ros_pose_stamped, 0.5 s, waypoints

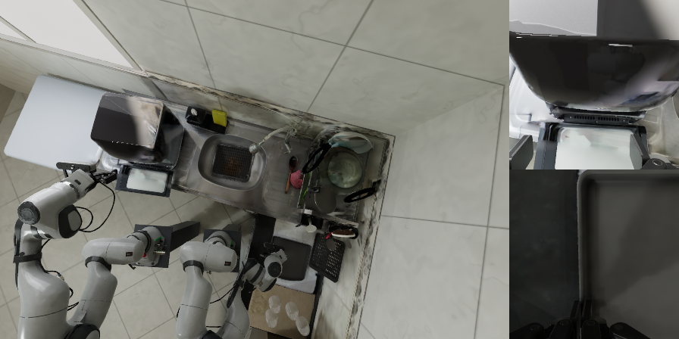R -79 -516 30, -3 1 -100, -20 -98 0, 6. L 355 258 552, 51 0 -86, -4 -100 -2, 89. Camera 252 -401 1514, 15 1 -99, 6 -100 0
right_pose: {position: {x: -0.0792, y: -0.5162, z: 0.0302}, orientation: {x: -0.995, y: 0.102, z: 0.014, w: 0.002}}
right_gripper: {position: 0.0058}
left_pose: {position: {x: 0.3549, y: 0.2581, z: 0.5525}, orientation: {x: -0.965, y: 0.022, z: -0.262, w: 0.005}}
left_gripper: {position: 0.0892}

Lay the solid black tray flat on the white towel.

right_pose: {position: {x: -0.0653, y: -0.5189, z: 0.0297}, orientation: {x: -0.994, y: 0.106, z: 0.001, w: 0.003}}
right_gripper: {position: 0.0000}
